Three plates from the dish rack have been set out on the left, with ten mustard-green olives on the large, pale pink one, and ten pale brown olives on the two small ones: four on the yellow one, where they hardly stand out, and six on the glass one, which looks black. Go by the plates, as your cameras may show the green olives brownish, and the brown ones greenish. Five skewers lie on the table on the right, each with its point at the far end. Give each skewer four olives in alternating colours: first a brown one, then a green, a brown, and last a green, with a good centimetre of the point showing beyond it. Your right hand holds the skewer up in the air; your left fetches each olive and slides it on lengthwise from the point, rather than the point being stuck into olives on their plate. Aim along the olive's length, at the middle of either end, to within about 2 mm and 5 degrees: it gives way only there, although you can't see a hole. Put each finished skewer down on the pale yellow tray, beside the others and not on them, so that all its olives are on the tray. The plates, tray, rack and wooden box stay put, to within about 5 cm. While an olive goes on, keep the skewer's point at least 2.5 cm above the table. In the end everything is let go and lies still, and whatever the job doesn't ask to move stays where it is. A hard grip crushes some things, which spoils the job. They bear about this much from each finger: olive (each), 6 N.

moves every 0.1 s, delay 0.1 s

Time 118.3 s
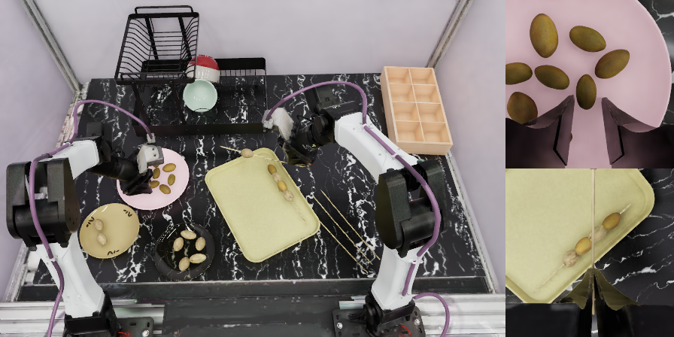C559 R524708381441579517527499596002 L430733381562576519530499405030

L499499501500500501495
L499499500500500501495
L499500500500500501495
L499500500500500501495
L499500500500500501495
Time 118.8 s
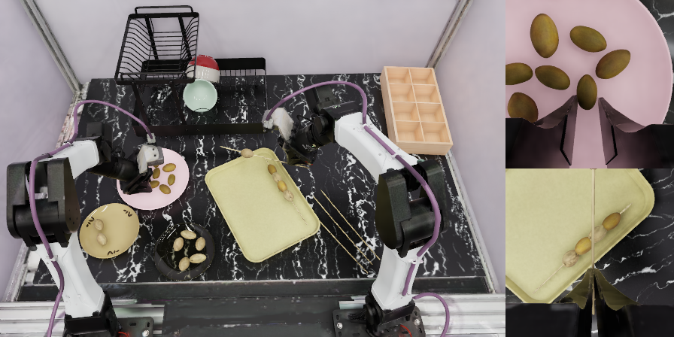C559 R524708381441579517527499596002 L430733381562576519530500405021

hold
hold
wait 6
L500499498499500501495
L500498496498500501495
L500493496498500501495
